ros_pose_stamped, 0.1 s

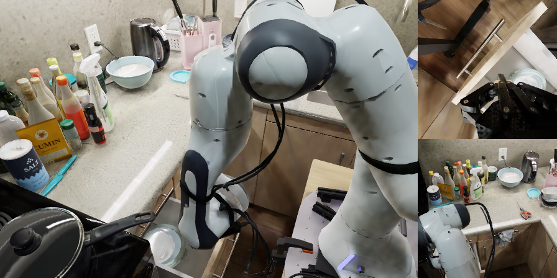R 369 62 -142, -7 -2 -100, 73 68 -6, 0. Camera 167 482 674, 32 -69 -65, -91 -42 0
pose: {position: {x: 0.3690, y: 0.0623, z: -0.1420}, orientation: {x: -0.397, y: -0.917, z: 0.021, w: 0.029}}
gripper: {position: 0.0000}

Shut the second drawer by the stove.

pose: {position: {x: 0.3169, y: 0.0597, z: -0.1215}, orientation: {x: -0.507, y: -0.861, z: 0.026, w: 0.033}}
